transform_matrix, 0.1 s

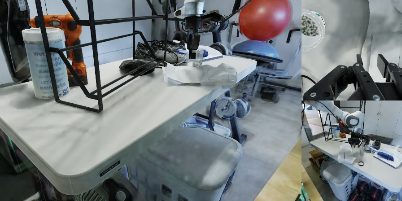R 621 -92 82, -17 14 -98, -77 60 22, 31. Camera 64 648 280, 68 -60 -42, -66 -75 1
matrix: -0.620 -0.766 -0.169 0.621 -0.785 0.605 0.138 -0.092 -0.003 0.218 -0.976 0.082; gripper: 0.031

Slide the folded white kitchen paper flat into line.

matrix: -0.612 -0.786 -0.085 0.614 -0.791 0.609 0.062 -0.096 0.003 0.105 -0.994 0.134; gripper: 0.047
